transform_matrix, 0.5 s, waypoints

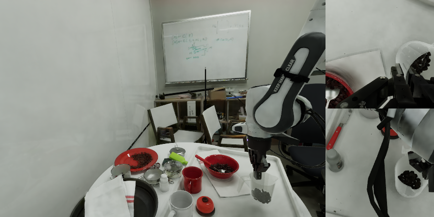R 416 -65 114, -4 6 -100, -45 89 7, 4. Camera 402 562 533, 55 -80 -24, -83 -55 -7
matrix: -0.893 -0.448 -0.037 0.416 -0.449 0.892 0.056 -0.065 0.008 0.066 -0.998 0.114; gripper: 0.004

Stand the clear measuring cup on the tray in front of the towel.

matrix: -0.883 -0.468 -0.035 0.397 -0.469 0.881 0.067 -0.126 0.000 0.076 -0.997 0.112; gripper: 0.000
